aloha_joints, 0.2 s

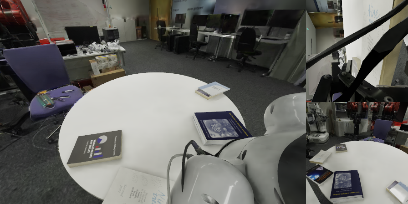R joints 45 88 54 -71 -108 51 64, 336 477 38, 71 -67 -22, -13 18 -98, 87. Camera 228 464 562, 63 -50 -60, -64 -77 -3
[0.788, 1.527, 0.947, -1.235, -1.882, 0.893, 1.115, 0.99]

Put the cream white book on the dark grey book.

[0.727, 1.514, 0.937, -1.296, -1.895, 0.914, 1.132, 1.00]
